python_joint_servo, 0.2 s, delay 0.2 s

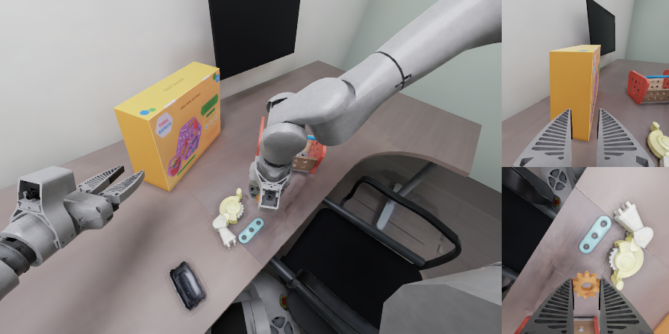R joints 73 -38 -142 -145 -6 -30 55, 377 -138 109, 24 -8 -97, 30 95 -1, 46. L joints 115 35 -31 -155 -42 22 -2, 417 211 216, 87 -34 -35, -37 -93 0, 47. Base. Head -12 48. Camera 48 11 625, 65 -19 -74, -19 -98 9
right.servo_j([1.268, -0.659, -2.486, -2.537, -0.107, -0.520, 0.956])
right.gripper.move(0.046)
left.servo_j([2.002, 0.619, -0.538, -2.697, -0.731, 0.389, -0.027])
left.gripper.move(0.047)
base.move(0.000, 0.000, 0.000)
head.move(-0.203, 0.844)

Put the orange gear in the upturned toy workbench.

right.servo_j([1.368, -0.767, -2.572, -2.214, -0.161, -0.072, 0.908])
right.gripper.move(0.040)
left.gripper.move(0.048)
